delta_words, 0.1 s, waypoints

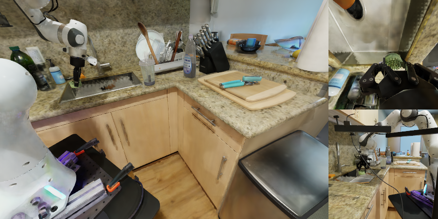R -572 295 802, -33 93 -17, 41 -2 -91, 56. Camera 513, -3 55 84, 100 6 0

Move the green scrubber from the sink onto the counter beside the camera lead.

R left 65 down 3 near 29 tipaway 1 cw 15 close 40
